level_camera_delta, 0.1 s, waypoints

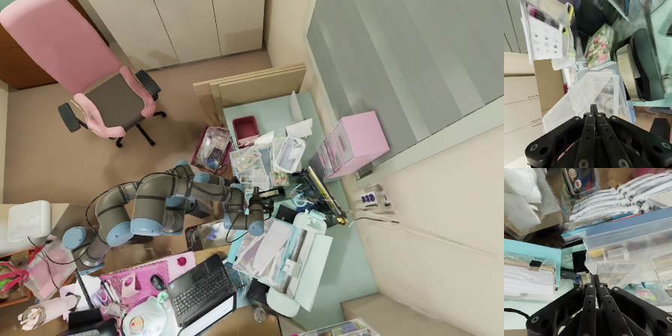R -47 1407 267, 67 74 -2, 3 0 100, 2. L 31 1350 268, 3 64 77, -3 77 -64, 0. Camera 1547, 0 96 27, 100 -1 0

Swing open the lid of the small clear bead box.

R500501501500499499498 L534479500500499500499
